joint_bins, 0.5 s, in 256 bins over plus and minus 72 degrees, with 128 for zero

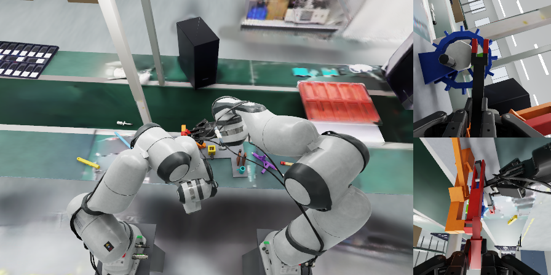R joints 27 7 10 -132 101 149 47, 463 85 258, 19 79 -58, -98 19 -6, 16. L joints -42 47 -10 -137 111 78 107, 467 169 93, 94 35 7, 5 -31 95, 16. Camera -132 6 1185, 53 0 -85, 4 -100 2

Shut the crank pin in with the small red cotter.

128 128 128 128 128 128 128 0 127 129 129 129 128 128 130 0
